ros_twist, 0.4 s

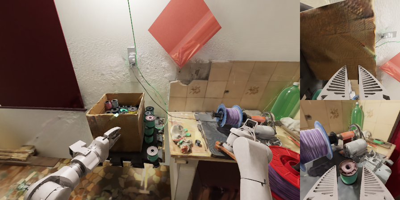R 400 -525 113, 55 -68 -48, -78 -63 1, 73. L 366 198 182, 93 -31 -18, 14 -14 98, 31. Base. Camera -118 27 613, 89 0 -45, 0 -100 0

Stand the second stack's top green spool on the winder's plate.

right_twist: {linear: {x: -0.029, y: 0.028, z: 0.097}, angular: {x: 0.00, y: 0.01, z: 0.00}}
right_gripper: {position: 0.074}
left_twist: {linear: {x: 0.000, y: 0.000, z: 0.000}, angular: {x: 0.00, y: 0.00, z: 0.00}}
left_gripper: {position: 0.032}
cmd_vel: {linear: {x: 0.000, y: 0.000}, angular: {z: 0.000}}
